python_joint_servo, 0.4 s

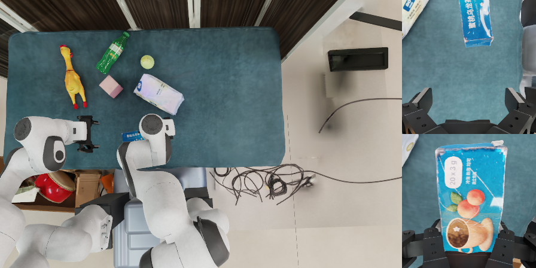R joints 19 -7 2 -154 20 149 44, 381 -79 145, -1 18 -98, -100 -10 0, 47. L joints -12 -21 3 -153 -22 133 51, 388 132 234, 0 -30 -95, -100 2 -1, 85. Camera 279 -285 1315, 8 -1 -100, -7 -100 1
right.servo_j([0.338, -0.129, 0.043, -2.694, 0.342, 2.594, 0.774])
right.gripper.move(0.047)
left.servo_j([-0.218, -0.371, 0.046, -2.669, -0.383, 2.314, 0.897])
left.gripper.move(0.085)

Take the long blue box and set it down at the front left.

right.servo_j([0.386, -0.028, 0.123, -2.596, 0.327, 2.634, 1.032])
left.servo_j([-0.294, -0.195, 0.051, -2.665, -0.546, 2.466, 1.007])
